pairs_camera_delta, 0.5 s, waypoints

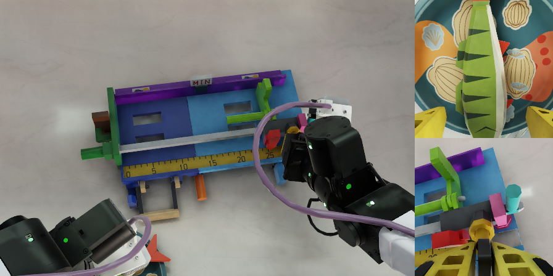R 148 6 824, -16 -38 91, 97 10 21, 11. L -172 215 765, 5 36 93, 49 80 -34, 65. Camera 859, 4 -41 -91

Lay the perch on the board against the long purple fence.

R: position x=+0 y=+0 z=+0 grip=-3 | L: position x=+3 y=-1 z=+2 rotation rx=+0.6 ry=-0.1 rz=-1.4 grip=+1
